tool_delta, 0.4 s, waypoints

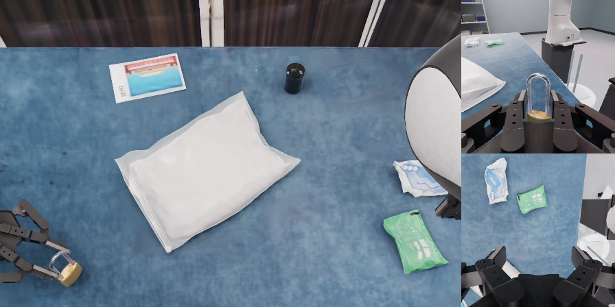R 242 525 260, -2 100 -2, 0 -2 -100, 85. L -267 732 220, 90 32 -30, -32 0 -95, 28. Camera 817, 0 88 48, 100 0 0

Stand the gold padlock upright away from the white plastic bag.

R500500500 L485500506501500499472
